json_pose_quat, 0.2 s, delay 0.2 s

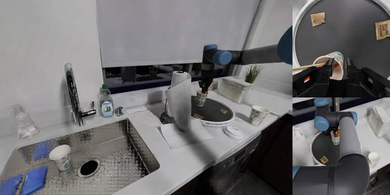R 730 -155 176, 0 -18 -98, -14 97 -18, 24. Camera 149 558 465, 84 -36 -42, -37 -93 4
{"arm": {"position": [0.730, -0.155, 0.176], "rotation": [0.006, 0.070, -0.994, 0.089], "gripper": 0.024}}

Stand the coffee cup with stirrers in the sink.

{"arm": {"position": [0.775, -0.140, 0.183], "rotation": [0.001, 0.011, -0.994, 0.105]}}
